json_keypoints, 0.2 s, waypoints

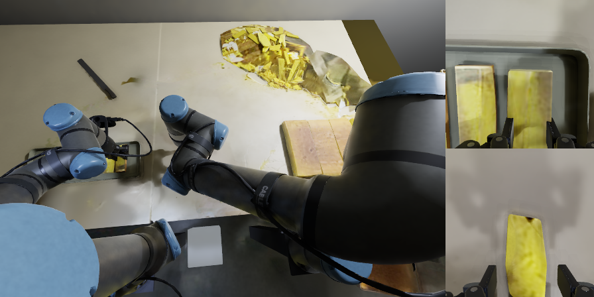R 410 116 43, 0 0 -100, -86 -50 1, 64. L 392 387 47, 0 0 -100, 5 -100 0, 34. Camera 130 20 765, 36 -7 -93, -8 -100 4
{"right": {"points": [411.0, 116.8, 162.9, 446.5, 137.4, 42.6, 374.3, 95.4, 43.1]}, "left": {"points": [392.5, 387.3, 166.6, 393.6, 359.8, 46.7, 390.8, 414.1, 46.5]}}

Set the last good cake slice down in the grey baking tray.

{"right": {"points": [411.2, 115.9, 156.9, 447.1, 137.1, 36.8, 374.2, 95.3, 37.0]}, "left": {"points": [392.5, 387.3, 161.8, 392.7, 376.8, 41.9, 391.7, 397.1, 41.8]}}
